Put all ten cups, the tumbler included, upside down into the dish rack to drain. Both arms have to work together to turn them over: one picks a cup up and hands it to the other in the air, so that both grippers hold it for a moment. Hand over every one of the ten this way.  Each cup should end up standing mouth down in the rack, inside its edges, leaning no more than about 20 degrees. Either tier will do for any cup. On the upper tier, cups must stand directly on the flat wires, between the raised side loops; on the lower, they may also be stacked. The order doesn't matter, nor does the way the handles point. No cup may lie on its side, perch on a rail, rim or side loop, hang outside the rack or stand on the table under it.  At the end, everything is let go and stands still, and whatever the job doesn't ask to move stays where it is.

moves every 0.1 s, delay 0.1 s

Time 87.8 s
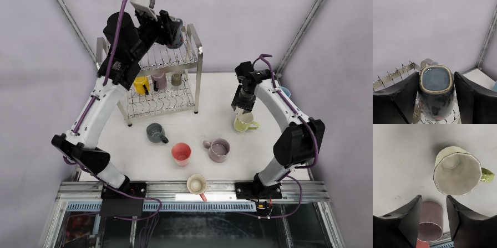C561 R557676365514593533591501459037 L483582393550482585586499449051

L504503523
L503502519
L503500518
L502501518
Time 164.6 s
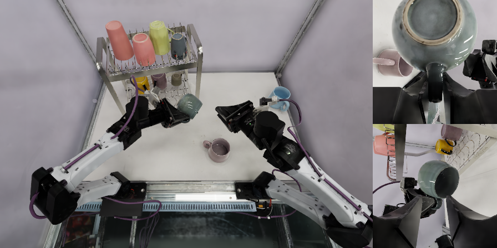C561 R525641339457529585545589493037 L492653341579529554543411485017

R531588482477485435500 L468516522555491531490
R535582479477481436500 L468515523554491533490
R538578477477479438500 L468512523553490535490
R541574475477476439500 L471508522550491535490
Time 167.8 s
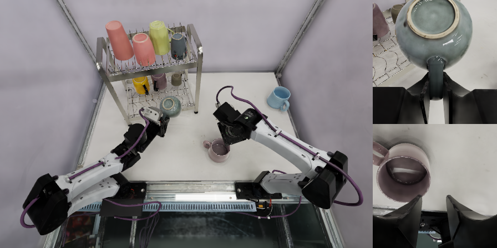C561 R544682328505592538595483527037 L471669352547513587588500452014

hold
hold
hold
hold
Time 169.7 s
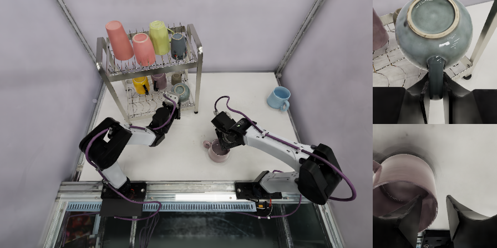C561 R543699330505592538595485525037 L483682384531511595595502469014

R500499502 L494514535484490504490
R501499502 L493526526476492507490
R501499501 L492533516475494508490
L491537510476496508490
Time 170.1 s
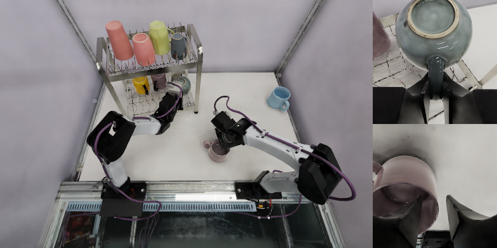C561 R543699330504592539595485526037 L484683395524521595597501476014

L490534505482497506490
L491527504487497504490
L493514505493498502490
L495502508498498501490
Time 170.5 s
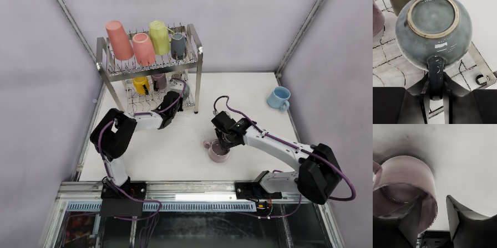C561 R543699330504592539595484527037 L482694394520540589597502477014

L496496509
L496496509
L496496509
L496496509
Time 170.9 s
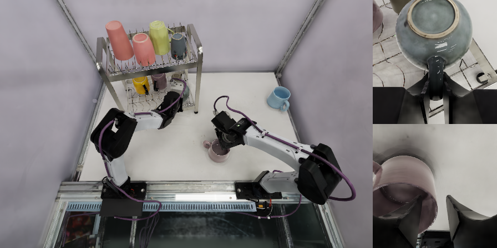C561 R543699330504592539595484527037 L482693394520540589597502477014

L496497508
L496498506
L497499503
L499499502
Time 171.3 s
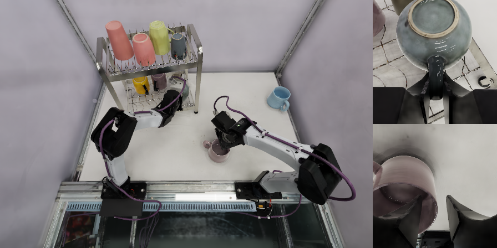C561 R543699330504592539595484527037 L482693396519541589598502478014

hold
hold
hold
hold
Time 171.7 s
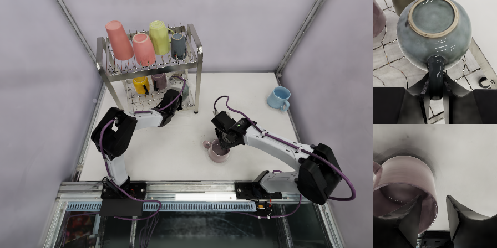C561 R543699330504592539595484527037 L482693396519540589598502478014

R500499500500500500462 L500500500500499500524
R500499500500500500462 L500500500500499500524
R500499500500500500476 L500500499500500500522
R500500501500500500495 L498506496
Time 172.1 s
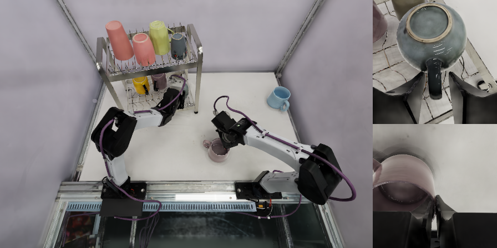C561 R543698330504592539595484528006 L482690398519538591598501479037

R500500501500500500495 L497510494497500502500
R500500501500500500495 L497510494497500502500
L497510494497500502500
R500494501 L497507493497500502500
R500488501 L497503493497500502500
R498472502502499503495 L495494488500500501500
R495455503503498505495 L493485483503500500500
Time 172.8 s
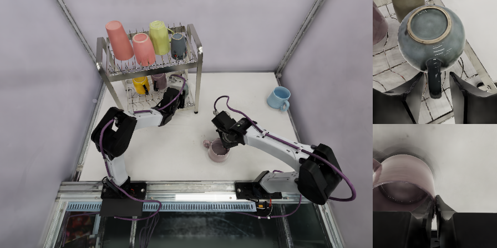C561 R544698330505592538595484527006 L482690398519538591598501479037

R485440509511492516495 L491476470510501498500
R476432514519487526495 L490467463517502496500
R470433515526481532495 L492466450519507495500
R464434518531477535495 L493467443518511494500
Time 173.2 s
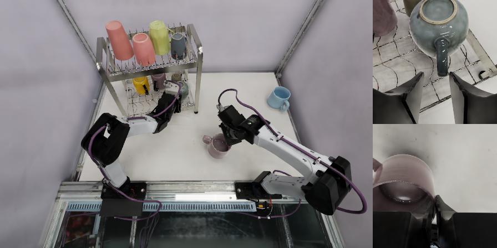C561 R542685331491589545595494531006 L478687388520532593598502478037

R457437522537474535495 L492463439512514490500
R455439523540472534495 L493459437507517486500
R452435525545471531495 L498447440497518478500
R450425527550471531495 L500445440487520472500
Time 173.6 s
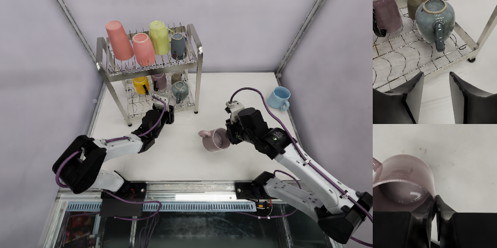C561 R537673333458567562587509549006 L472676370531518593595497469037

R449415528556471530495 L502452440474520468523
R451408526560472529495 L501463440464521467523
R454401523565474527495 L508470442456523466516
R457395519568475525495 L513476442451524465500
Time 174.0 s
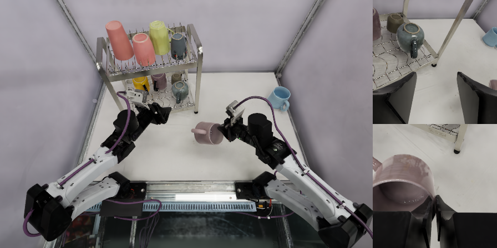C561 R527666339433533567572504570006 L470650355549509586582463457060

R460392515571477523495 L519484445447524465500
R463391512574479522495 L523487447445524465500
R470399507568483520495 L527488452444523465500
R476406501563486518495 L528487458444522466500
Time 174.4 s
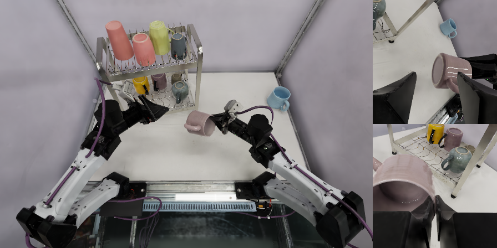C561 R518655346421501561560485579006 L472640343568519571555423467060

R484415496553489516495 L530487465445521468500
R492426491543492514495 L530489471445519470500
R499436487533495513495 L524490477455516476500
R503446486525497511495 L518489480465513482500
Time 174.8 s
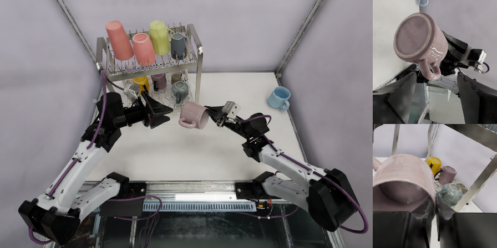C561 R512644348415478549553465577006 L480637336584524548526403504060

R503457489519499509495 L511487484479509488500
R503464491516499508495 L507488488488507492500
R504468493514500507495 L505490492494506495500
R503470493512500507495 L505492493496505496500
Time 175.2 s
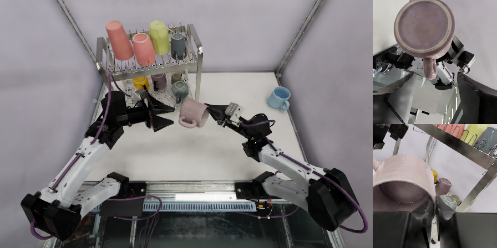C561 R512639347415471544553460575006 L482637334589524539516404524060

R503475495510500506495 L504493494498505497500
R503480496508501505495 L504493494498505498500
R502484497506501504495 L504495495499504498500
R502490498504501502495 L503496496500503499500
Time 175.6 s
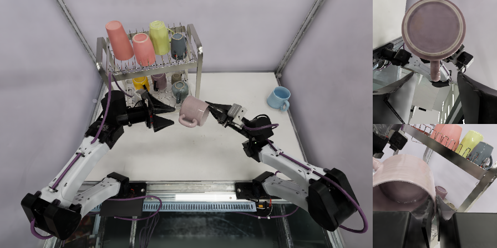C561 R512634346416464542554457572006 L483635333590523537514404526060

R501494500 L502499497
R501497501
R500498501
hold
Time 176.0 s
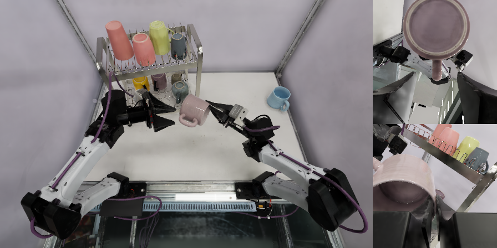C561 R512633346417462541555455571006 L483634332591522535513404526060

hold
R501498501
R501498501
R501499501
hold
R500501502
hold
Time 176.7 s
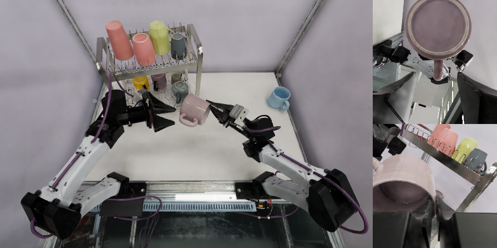C561 R513632346417462541556455570006 L483634332591522535514404526060

hold
hold
hold
hold
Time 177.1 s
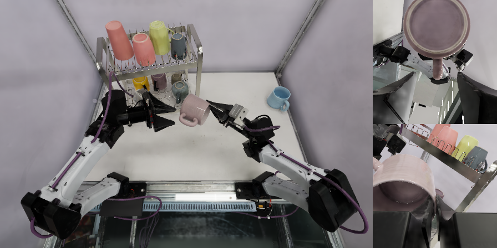C561 R513633346417462542556456570006 L483634332591522535514404526060

hold
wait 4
L504499503499498501500
L509498506499497502500
L521499504499497502500
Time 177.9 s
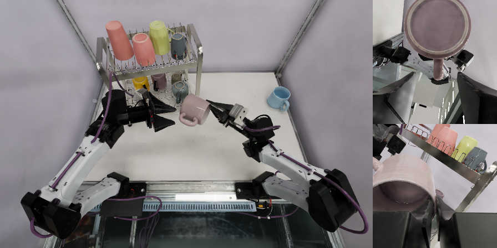C561 R513632346417462542556456570006 L484634332591522535514404525060

L526501503498497502500
L524503502498497501500
L519501505498496500500
L515499506499495499500
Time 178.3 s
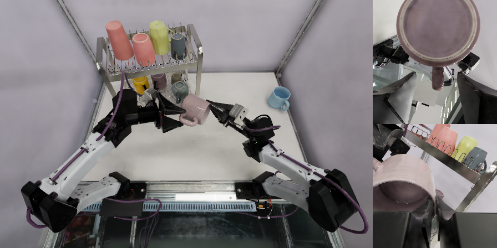C561 R513632346418462542556456570006 L493636331591526533518405526060

L514497505500495498500
L512497504500496498500
L508497505500496498500
L507498505499497498500
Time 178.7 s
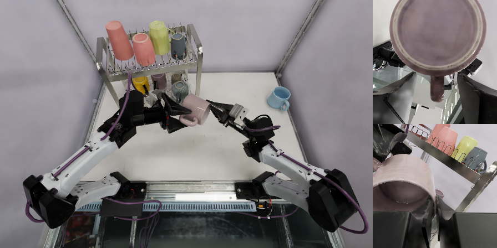C561 R513632346418462542556456570006 L497636331590526535518405525060

L507498504499497498500
L508498502
L506499500499499498500
L504499499498501498500
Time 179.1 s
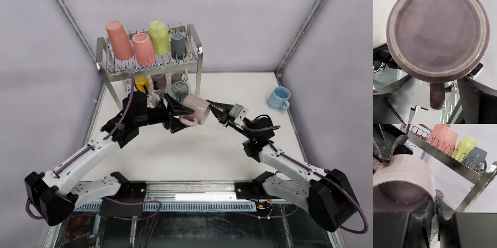C561 R513632346418462542556456570006 L500636331590526535517405526060

hold
hold
L500498499498501499460
L500498499499501498460
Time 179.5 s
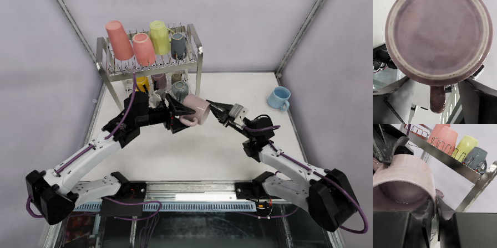C561 R513633346417462542556456570006 L500636331590526535517405526054

L499499499499501499460
R499498497 L499501502499499500478
R499499497 L499501501499499500483
R498500497 L500501501499499500485
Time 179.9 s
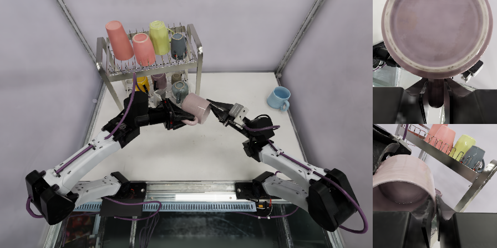C561 R513632347418462544557456569006 L500636331591525533517405526016

R498500497 L499501501499499500485
R498500497 L499501501499499500485
R498500497
R498500497
R499500497
R499499498
R499500498
R499500498
R499500498
R499499498
R499500498
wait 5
R500499499500499500525
R500499499500499500525
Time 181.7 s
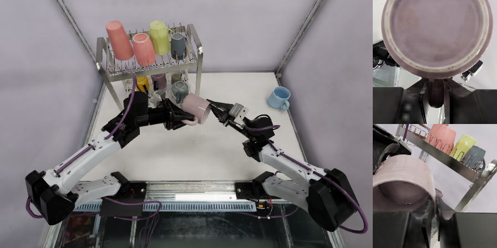C561 R513632346418462543557456570007 L500636330591525533516405528016

R500500500500500500522
R501509506496502499500 L501497500504501500490
R501511508496503499500 L501497500504501500490
R501511508496503499500 L501497500504501500490
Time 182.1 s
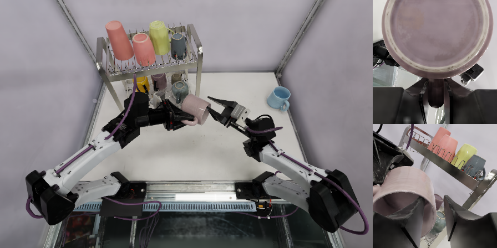C561 R512630344417460538555454570029 L500637331590527533516406531016

R501510507496503499500 L500497501504501500490
R503510506496503499500 L500497501504501500490
R505510504496503499500 L501497500503501500490
R516511495496503499500 L501497499
R527512487496502499500 L501496499
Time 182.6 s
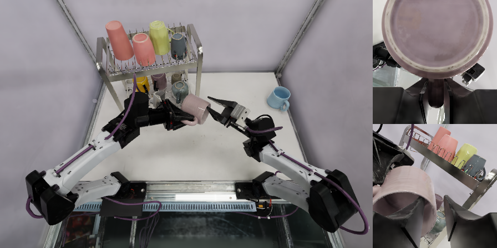C561 R512630344417460539555454570029 L500637331590527534517406528016

R540516482494503499500 L496499502506499501490
R547521482492504497500 L491502503510498503490
R548537502482507494508 L479510507522494509490
R547554521471510491508 L468517510532490514490
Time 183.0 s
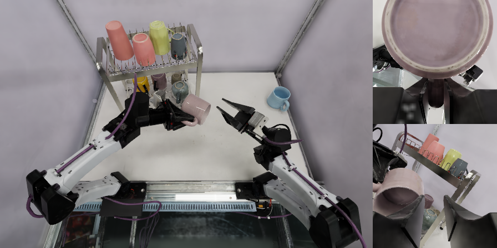C561 R527625338422454542561452563030 L499639331590528535520405524016

R548566542461513490506 L457521514540487519490
R550574552454514491500 L453521516546486523490
R553567552454515494500 L452521520547486528490
R554562550455516496500 L452524522547485532490
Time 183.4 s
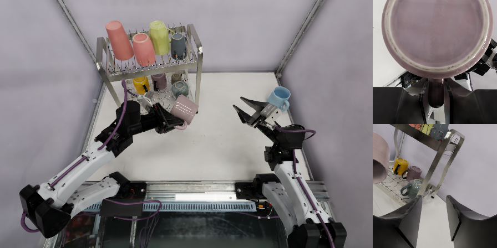C561 R547636351431476568572464560037 L486648334578529555541409490016

R555563547456517496500 L451524523545485535490
R557563545457517496500 L450524524543484537490
R559563543458518496500 L448522525541483539490
R561562541459519497500 L448520526540483541490
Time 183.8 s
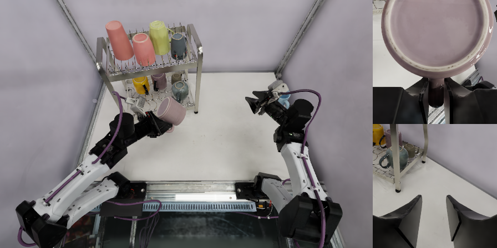C561 R564648368445506584582485555037 L473660338561530573571439466016

R562560539460519497500 L449516526537483541490
R563560536460520497500 L451512526535483540490
R564559534459519498500 L462501522529486531490
R564558531459519499500 L471493518525489523490
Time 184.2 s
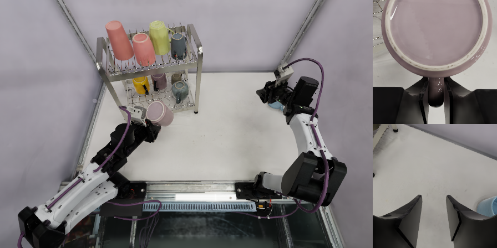C561 R583659385464536586592499539037 L459672342539531587592485464016

R564557529459518500500 L482483514519492512490
R563557526458518502500 L491478511515494503490
R559555521459516503500 L496477508511496498490
R555554516459515505500 L499479506509497496490
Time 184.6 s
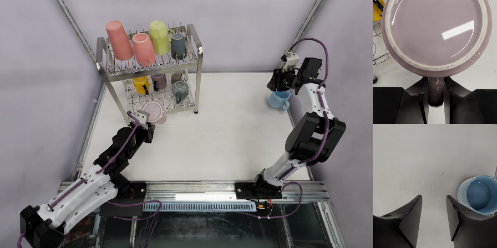C561 R601669401478559578597507523037 L455672345532528591594501466016

R540547502465512506500 L500482504507497495490
R527540491469510507500 L500482504507497494490
R509530476476506507500 L501484503506498494490
R500519475483503506500 L500487503505499495490
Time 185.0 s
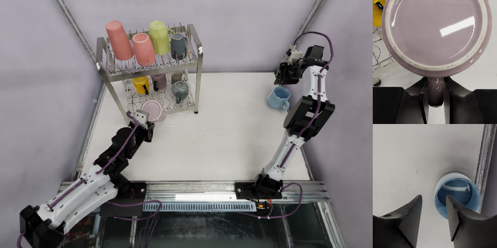C561 R616678411486576564599511509037 L454670345531524592595502467016

R496514474487502505500 L501493502503499497490
R497511479490501505500
R498509483492501504500 L500503500
R498507485493501504500 L500505499
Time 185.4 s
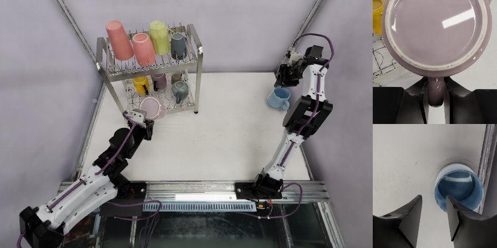C561 R615680408485581557599514506037 L454666346530518594595501469016

R499506488495501503500 L501505499
R500505491496500503500 L501504499
R499503496 L501503499
R498502498 L500502499
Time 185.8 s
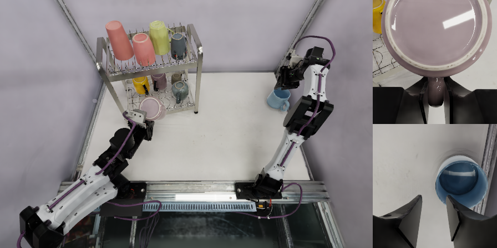C561 R616681405484583554599516504037 L454667346530518593595500469016

R498502501 L500502499
R498503502 L500502500
R498503502
R498502502
